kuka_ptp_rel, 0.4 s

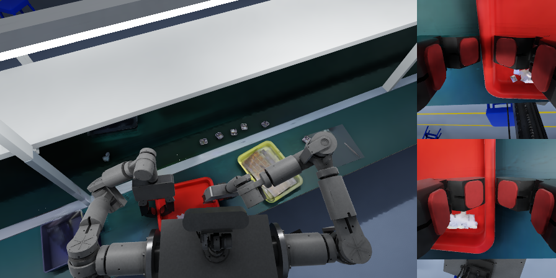R joints 11 98 -9 -105 -97 -71 -74, 319 -16 22, 18 20 -96, 18 -97 -17, 2. L joints -140 -82 152 -113 -72 124 -102, 255 270 22, -22 6 -97, 8 -99 -8, 2. Camera -115 13 1293, 53 -1 -85, -5 -100 -2

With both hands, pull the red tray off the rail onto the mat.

R: PTP_REL {A1 1.15, A2 -0.59, A3 1.50, A4 -0.33, A5 1.72, A6 -0.86, A7 -0.49}
R: GRIP(44.5)
L: PTP_REL {A1 -1.32, A2 -0.08, A3 -1.07, A4 -0.27, A5 -2.00, A6 0.59, A7 -0.72}
L: GRIP(44.3)
